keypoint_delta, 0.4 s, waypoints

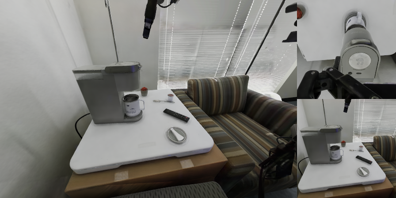R -12 -21 441, -26 96 -1, 3 0 -100, 89. Camera 375, -1 50 86, 100 2 0

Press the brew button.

done
